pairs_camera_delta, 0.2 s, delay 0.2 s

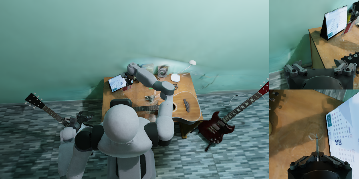R -78 -35 1485, -22 47 86, -39 -85 36, 5. L -395 193 1259, 18 -37 91, 98 18 -12, 90. Camera 1383, -1 -51 -86

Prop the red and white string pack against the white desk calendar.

R: position x=-7 y=-5 z=+10 rotation rx=-0.1 ry=+1.7 rz=-4.4 grip=-5
